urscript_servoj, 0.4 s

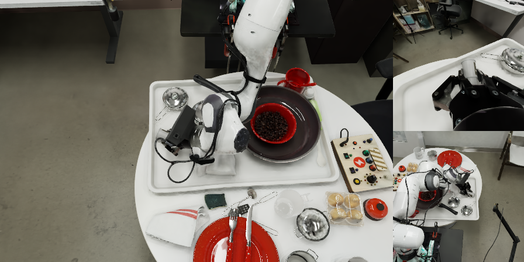R joints -5 79 -20 -69 -37 126 -46, 558 -366 28, -35 -70 -63, -90 44 1, 42. Camera 1022 -256 980, -46 0 -89, 1 100 -1
servoj([-0.0857, 1.3866, -0.3506, -1.2049, -0.6429, 2.1960, -0.8095])
rq_move(135)

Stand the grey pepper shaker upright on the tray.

servoj([-0.0907, 1.3951, -0.3450, -1.1927, -0.6419, 2.1865, -0.8053])
rq_move(251)
